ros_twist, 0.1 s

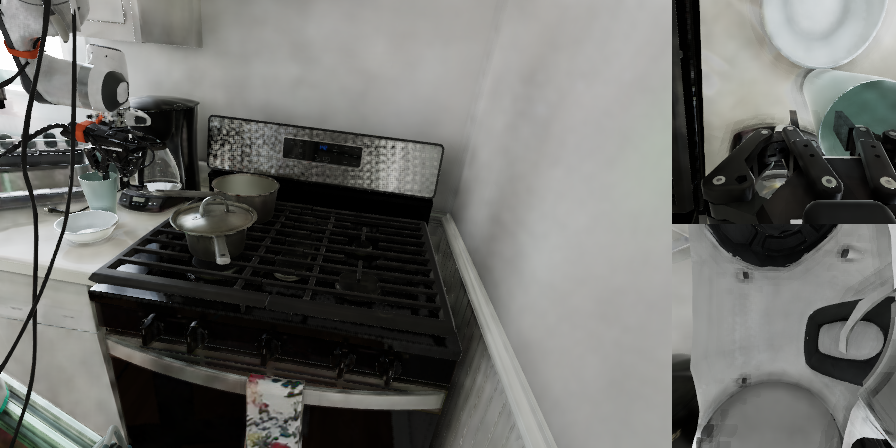R 512 308 113, -1 14 -99, -42 90 13, 40. Camera -107 -603 480, 85 34 -41, 41 -91 10

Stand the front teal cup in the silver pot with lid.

twist: {linear: {x: 0.000, y: 0.000, z: 0.000}, angular: {x: -0.01, y: 0.02, z: 0.00}}
gripper: {position: 0.036}
